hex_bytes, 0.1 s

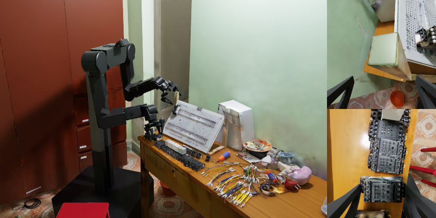R -42 825 1766, 25 92 -29, -75 -1 -66, 68. L 86 669 2044, 73 62 -29, -61 39 -69, 99. Camera 874, 0 34 94, 100 0 0

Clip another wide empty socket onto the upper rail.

84574878089881385A72D800800800800800800036
